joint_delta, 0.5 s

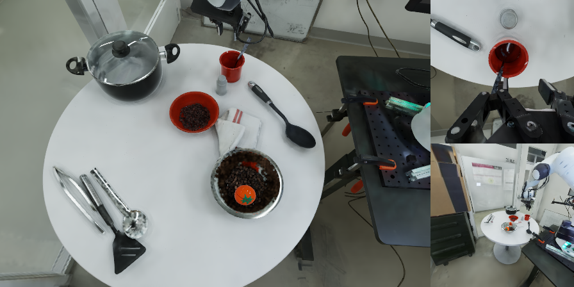R joints 9 49 -41 -102 32 137 69, 563 -331 180, -6 -12 -99, 91 -41 0, 47. Camera 573 337 718, 2 -45 -89, -100 -5 0

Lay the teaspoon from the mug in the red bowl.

R544491422445499459720503
